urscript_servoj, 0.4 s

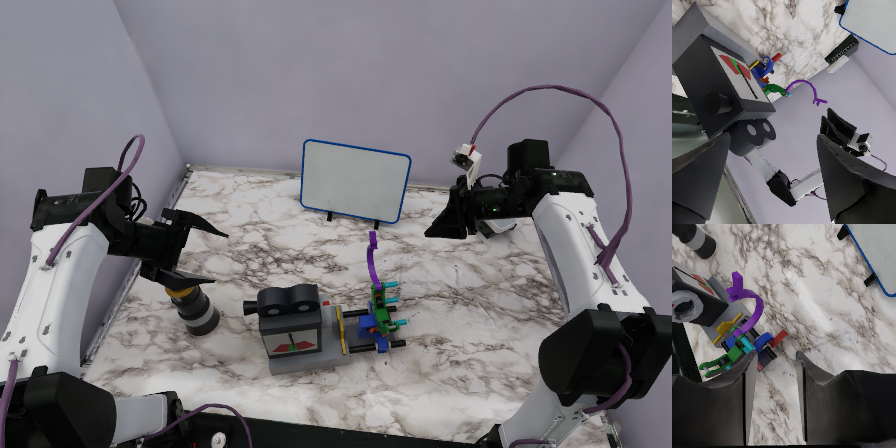R joints 1 104 105 -63 -55 -37, 386 -171 267, 25 83 -51, 84 -44 -31, 35. L joints 16 76 79 -76 38 -62, 261 249 268, 39 -51 -76, 83 -15 53, 79. Camera -77 5 810, 63 4 -78, 9 -100 3
servoj([0.0116, 1.8080, 1.8252, -1.0952, -0.9679, -0.6420]) # right
rq_move(151) # right
servoj([0.2783, 1.3205, 1.3701, -1.3190, 0.6697, -1.0788]) # left
rq_move(24) # left

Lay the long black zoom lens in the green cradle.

servoj([0.0116, 1.8034, 1.8252, -1.0952, -0.9678, -0.6420]) # right
rq_move(149) # right
servoj([0.4689, 1.3015, 1.2654, -1.4399, 0.6877, -1.2159]) # left
rq_move(2) # left
